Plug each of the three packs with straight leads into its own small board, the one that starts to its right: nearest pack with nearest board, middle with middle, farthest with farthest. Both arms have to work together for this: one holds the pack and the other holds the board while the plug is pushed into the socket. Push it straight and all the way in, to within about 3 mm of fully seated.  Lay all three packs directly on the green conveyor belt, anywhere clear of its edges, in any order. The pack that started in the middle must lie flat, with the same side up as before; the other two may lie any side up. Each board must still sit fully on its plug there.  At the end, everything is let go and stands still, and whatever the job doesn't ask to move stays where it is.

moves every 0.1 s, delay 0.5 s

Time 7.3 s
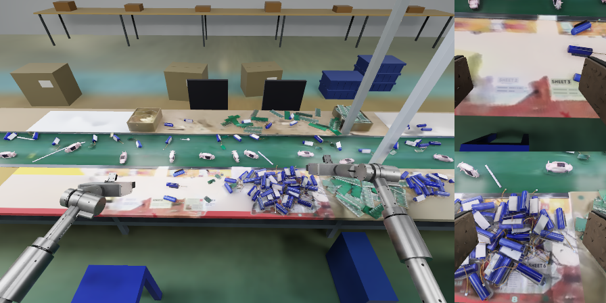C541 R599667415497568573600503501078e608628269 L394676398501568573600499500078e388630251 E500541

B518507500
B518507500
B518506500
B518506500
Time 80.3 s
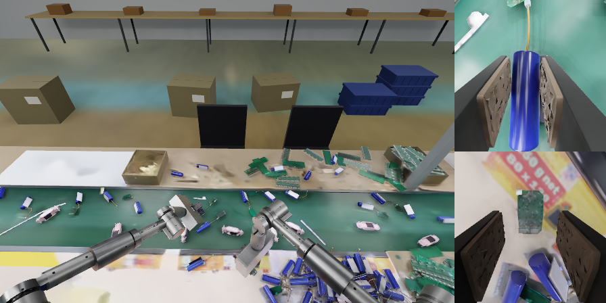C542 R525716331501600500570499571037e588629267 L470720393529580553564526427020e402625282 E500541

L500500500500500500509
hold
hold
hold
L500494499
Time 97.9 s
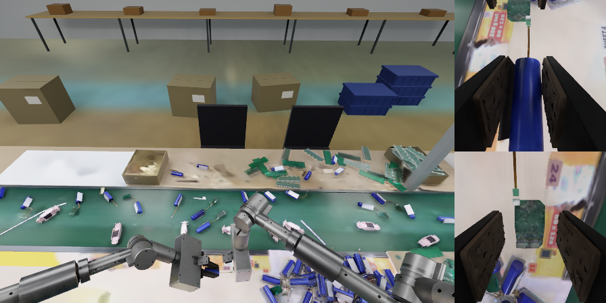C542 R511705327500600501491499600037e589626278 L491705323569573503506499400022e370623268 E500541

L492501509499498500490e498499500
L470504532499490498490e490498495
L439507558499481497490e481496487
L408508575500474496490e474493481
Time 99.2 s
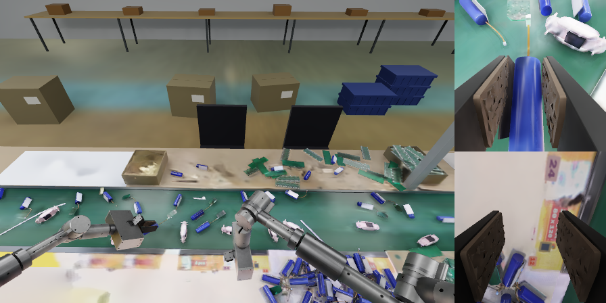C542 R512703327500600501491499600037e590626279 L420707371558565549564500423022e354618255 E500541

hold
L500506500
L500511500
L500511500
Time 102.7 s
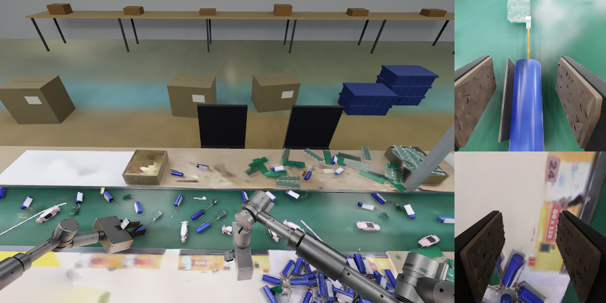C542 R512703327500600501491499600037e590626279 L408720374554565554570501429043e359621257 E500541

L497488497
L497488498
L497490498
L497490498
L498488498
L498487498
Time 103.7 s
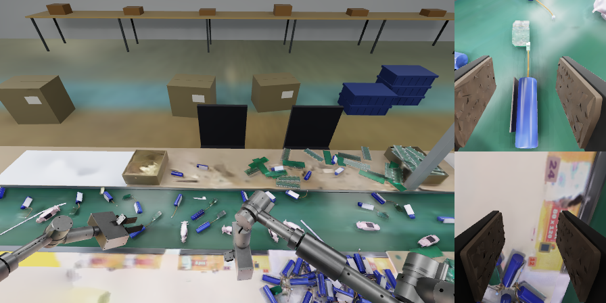C542 R512703327500600501491499600037e590626279 L407710373554564554571500429043e353618253 E500541

L498498499
hold
hold
hold
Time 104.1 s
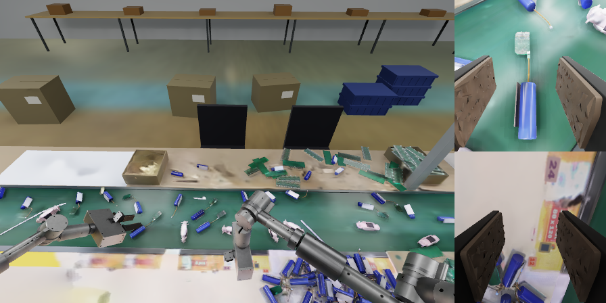C542 R512703327500600501491499600037e590626279 L406704373554564555571501429043e350616251 E500541

hold
hold
hold
hold
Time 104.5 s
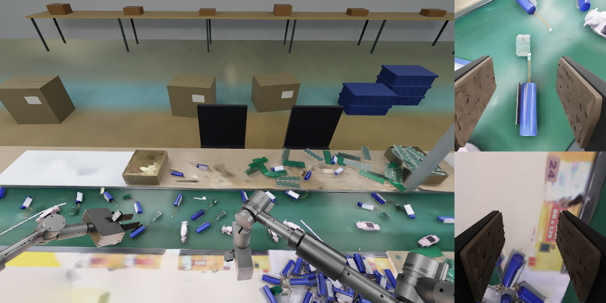C542 R512703327500600501491499600037e590626279 L406703372554564555571501429043e349615250 E500541

hold
hold
hold
hold
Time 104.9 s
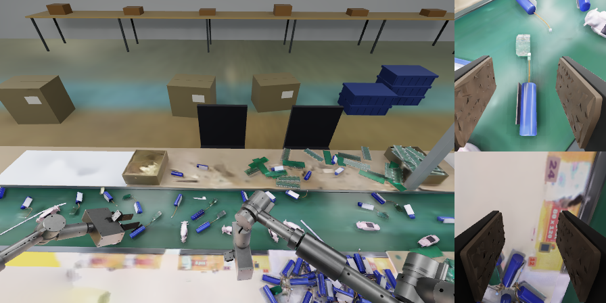C542 R512703327500600501491499600037e590626279 L406703372554564555571501429043e349615250 E500541

hold
hold
hold
hold
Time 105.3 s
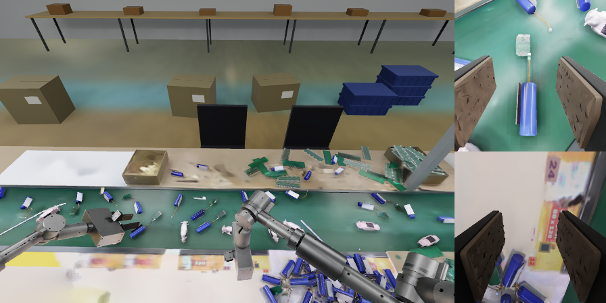C542 R512703327500600501491499600037e590626279 L406703372554564555571501429043e349615250 E500541

done
